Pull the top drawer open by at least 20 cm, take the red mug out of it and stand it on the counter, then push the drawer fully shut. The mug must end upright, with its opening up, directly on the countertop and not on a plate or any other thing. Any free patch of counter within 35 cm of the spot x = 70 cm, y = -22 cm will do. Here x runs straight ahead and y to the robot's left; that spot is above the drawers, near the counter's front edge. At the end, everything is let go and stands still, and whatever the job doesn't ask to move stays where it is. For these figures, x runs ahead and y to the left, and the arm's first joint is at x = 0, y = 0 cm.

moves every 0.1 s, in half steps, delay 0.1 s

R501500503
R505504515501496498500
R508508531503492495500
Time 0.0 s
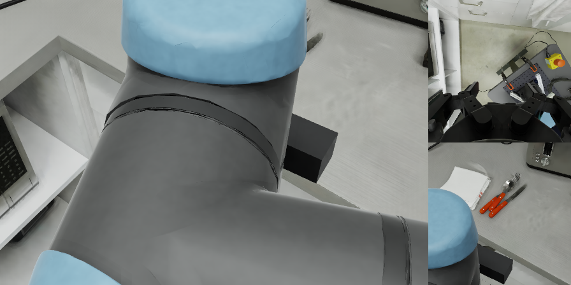C554 R501614294500600497586499449085

R516514553506486494500
R521522575508480491500
R527528600510472488500
R530536621512466484500
R534544640515462481500
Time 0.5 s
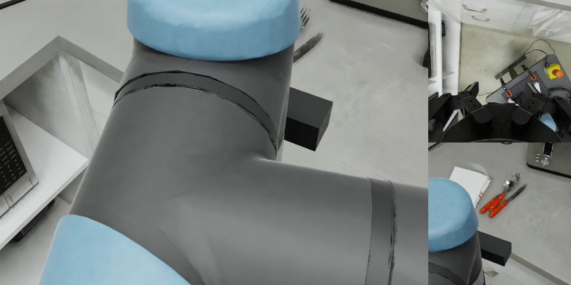C554 R504617304504600501590497457085

R534554659517456477500
R533562672517452473500
R530570685519450470500
R525580691519446467500
R519588697520444465500
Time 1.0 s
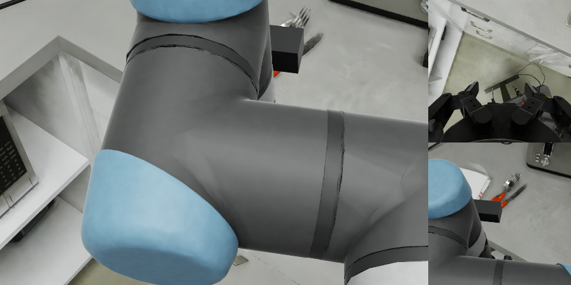C554 R510625330516598513597487479085

R514598698519444462500
R507604698519442460500
R498612693518442457500
R491618686517442454500
R484624675517444454500
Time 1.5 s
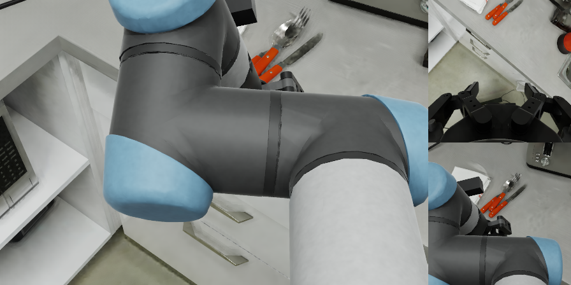C554 R511639360529591530595468506085

R475630662517446451500
R471634647515448450500
R464636631515450450500
R460638612513454449500
R455638593513456449500
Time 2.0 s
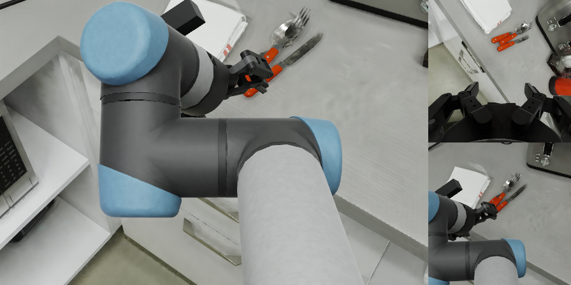C554 R508655382539580546581447524085

R453636574512460451500
R453634555512464451500
R452630538511468453500
R453624522510470454500
R457618508509474456500
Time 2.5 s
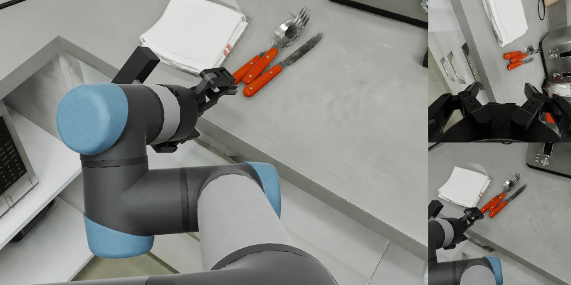C554 R501676394547563561556425534085

R460612496509476460500
R464604486507480462500
R466596479507484467500
R472586473505486470500
R476576471504488474500
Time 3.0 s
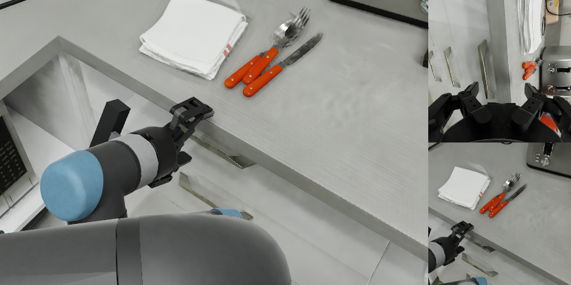C554 R495689394551552569538415536085

R480564471502490478500
R486552474502494482500
R490540479500496488500
R494528484500498493500
R495520490
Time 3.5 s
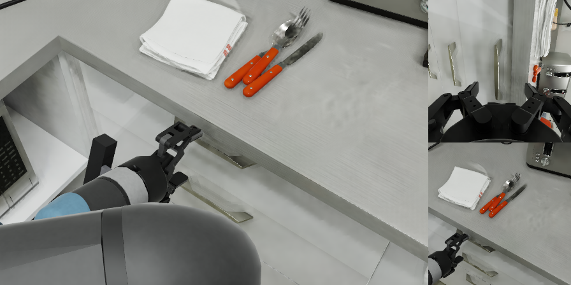C554 R493698391553544573527410535085

R498514492
R499510494
R499508494
R500508496
R500508496
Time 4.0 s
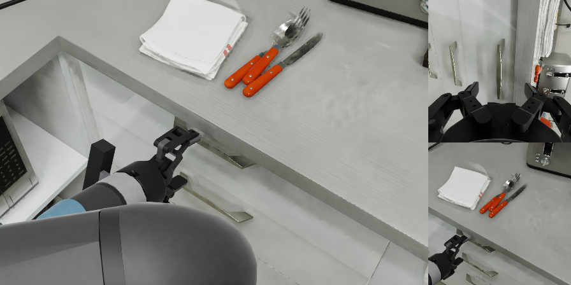C554 R492699390553544573526410535085

R499506497
R499504497
hold
hold
hold
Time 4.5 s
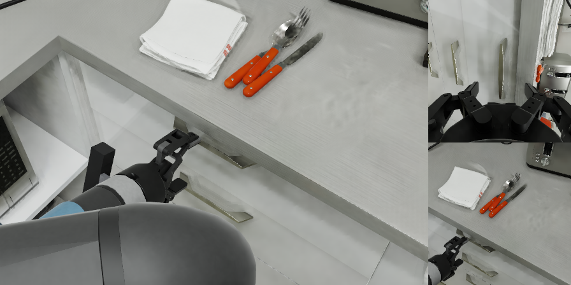C554 R492700390553544573526410536085

hold
R504506509509500494460
R507514519515500488460
R510520525522500483460
R510520525522500483490
R511522528526500481460
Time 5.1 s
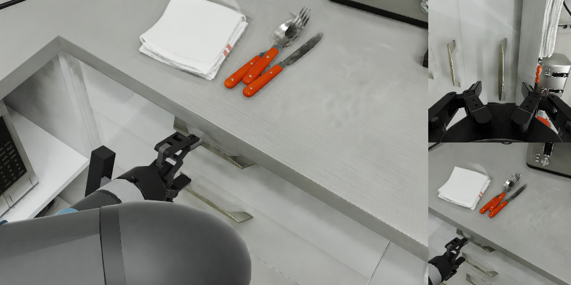C554 R493701391554539575523408531067

R511524528527500479469
R511526531530500479483
R511522528526500481483
R515518529520500487488
R520514532513500491500
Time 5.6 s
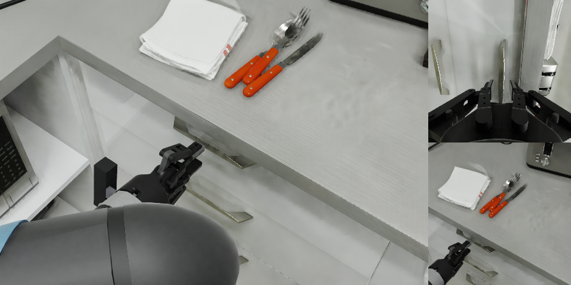C554 R494705396557522579513403518029

R525510535507500497500
R521506530
R523502531
R523500531
R519500526
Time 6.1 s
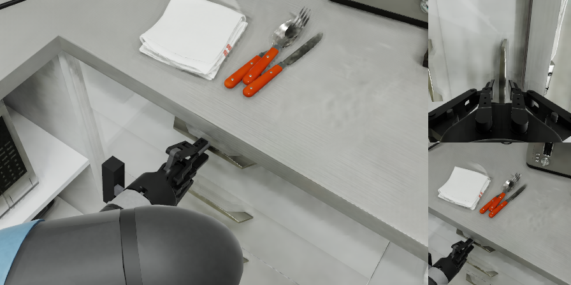C554 R497706400558518580511402514027

R517500522
R510500514500500500494
R506500506500500500494
R502500504500500500473
R502500501500500500473
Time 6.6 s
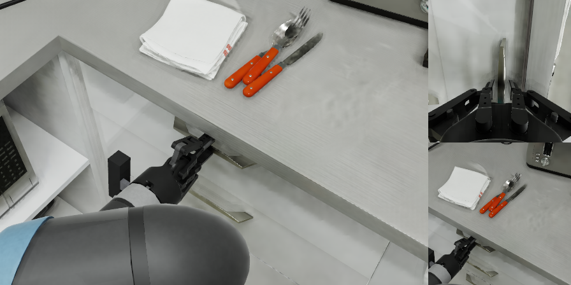C554 R499707402558518580511402514023

R502500501500500500477
R502500501500500500479
R500500500500500500487
R500500500500500500487
R500500500500500500487
R502500501
R502500501
R502500501
R500500500
R497500493
R493500489
R487500480
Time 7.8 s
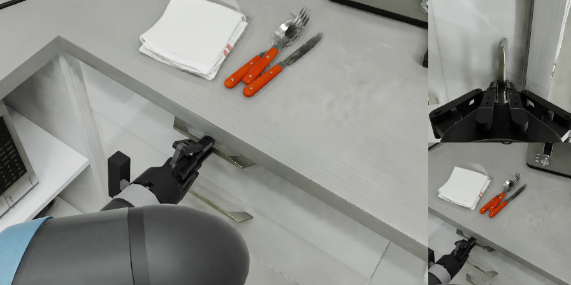C554 R499707402558518580511402514013

R480500471
R476500466
R474500462
R472500458
R472500458
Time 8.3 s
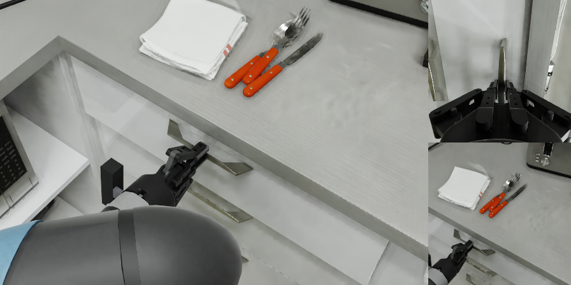C554 R495707398558518580510402514013

R474500462
R474500462
R474500462
R473500461
R471500460
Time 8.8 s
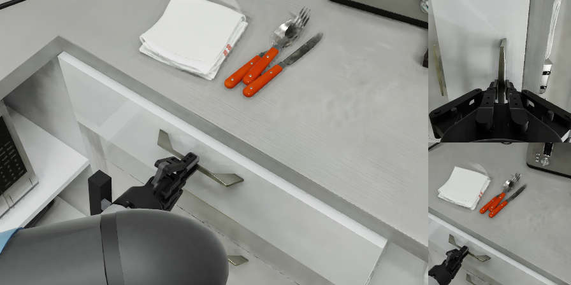C554 R492707393558518580510402514013

R472500458
R470498457
R474498462
R474498462
R474498462
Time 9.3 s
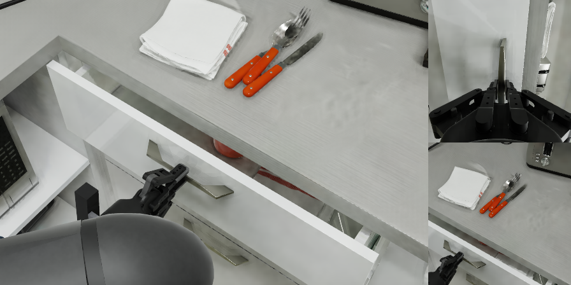C554 R488707387558518580510402514013

R473498461
R471498460
R472498458
R472498458
R474498462
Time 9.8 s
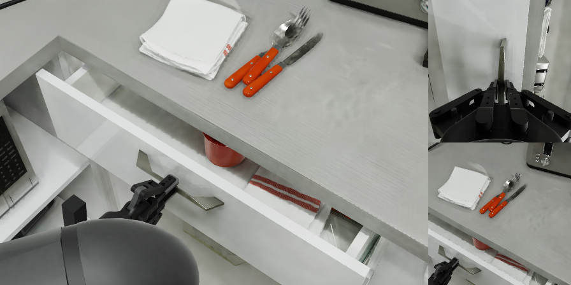C554 R483707381558518580510402514013

R474498462
R474498462
R473498461
R473498461
R471498460
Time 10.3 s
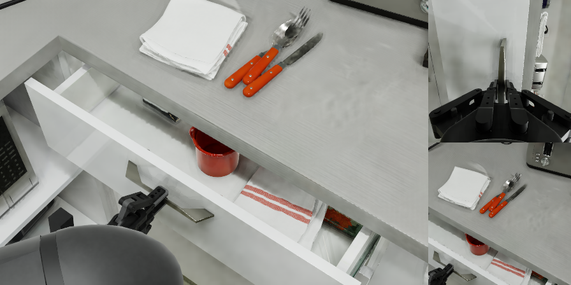C554 R479707375558518580510402514013

R472498458
R474498462
R474498462
R474496462
R473496461
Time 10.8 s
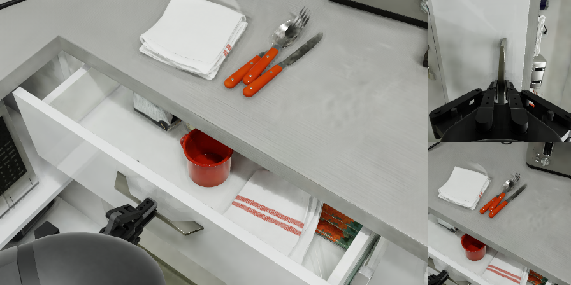C554 R475707370558518580510402514013

R471496460
R471496460
R469496459
R473496464
R473496464
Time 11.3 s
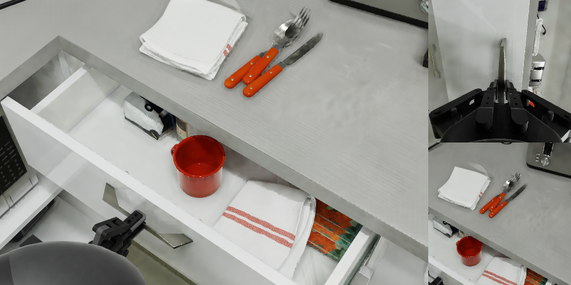C554 R471707364558518580510402514013

R473496464
R473496461
R471496460
R471496460
R473496461
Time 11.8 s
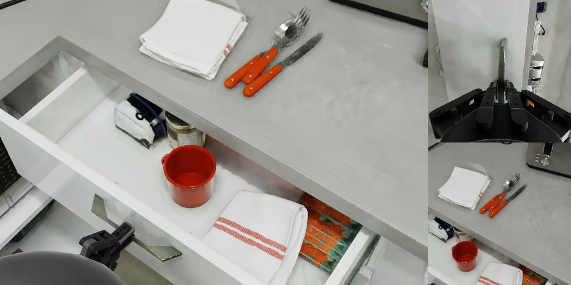C554 R467707358558518580510402514013

R473496464
R479496473
R483496475
R483496478
R483496478
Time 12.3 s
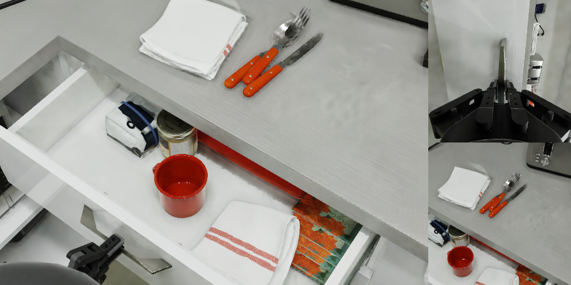C554 R464707354558518580510402514013

R483496478
R485496479
R486496481
R487496483
R489496484
